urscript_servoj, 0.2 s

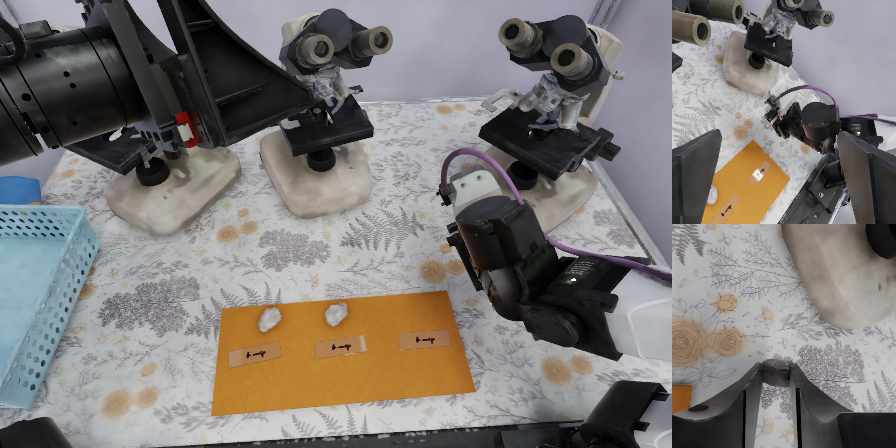R joints 36 65 22 -1 37 -1, 267 -236 81, 83 -14 -54, 13 -89 43, 22. L joints -42 57 66 -15 13 -30, 217 42 398, 59 -80 -10, -67 -56 49, 87. Camera -47 -2 571, 61 -2 -79, -5 -100 -1
servoj([0.6286, 1.1332, 0.3848, -0.0167, 0.6488, -0.0233]) # right
rq_move(189) # right
servoj([-0.7340, 0.9866, 1.1566, -0.2684, 0.2254, -0.5203]) # left
rq_move(0) # left

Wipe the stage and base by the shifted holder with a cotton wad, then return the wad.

servoj([0.6858, 1.1221, 0.4777, -0.2715, 0.5263, -0.0960]) # right
rq_move(255) # right
